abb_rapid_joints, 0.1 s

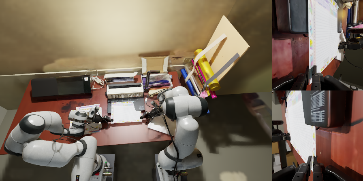R joints 5 24 -5 -141 74 115 -71, 378 -75 43, -13 86 -50, 2 -50 -87, 8. L joints -93 -42 122 -153 -32 142 55, 350 194 44, 6 -88 -47, 5 -47 88, 10. Camera -115 -10 1234, 55 -1 -83, -1 -100 1
T_ROB_R: MoveAbsJ [4.9,23.8,-4.5,-140.9,74.0,114.5,-70.7], vmax, fine, tool0;
T_ROB_R: g_MoveTo 7.9;
T_ROB_L: MoveAbsJ [-92.7,-42.4,122.3,-152.8,-32.2,142.3,54.6], vmax, fine, tool0;
T_ROB_L: g_MoveTo 10.1;

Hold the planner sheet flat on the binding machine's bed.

T_ROB_R: MoveAbsJ [5.1,26.0,-4.5,-136.8,73.1,113.9,-68.5], vmax, fine, tool0;
T_ROB_R: g_MoveTo 0.0;
T_ROB_L: MoveAbsJ [-95.8,-43.7,123.3,-149.2,-32.0,141.9,52.9], vmax, fine, tool0;
T_ROB_L: g_MoveTo 0.0;
